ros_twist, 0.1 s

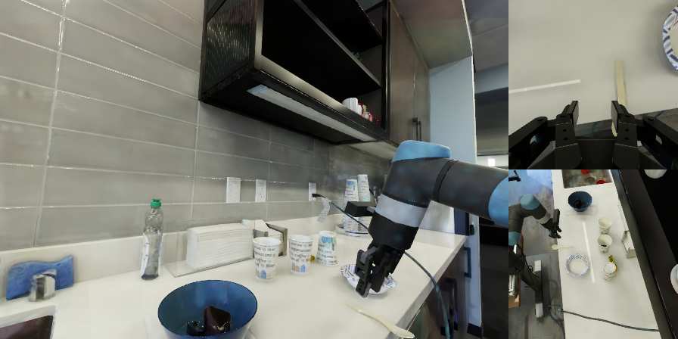R 329 121 91, 31 -1 -95, -6 -100 0, 40. Camera 104 584 288, 82 -56 8, -57 -82 5

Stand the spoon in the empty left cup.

twist: {linear: {x: -0.017, y: -0.041, z: -0.006}, angular: {x: -0.01, y: -0.06, z: -0.03}}
gripper: {position: 0.040}
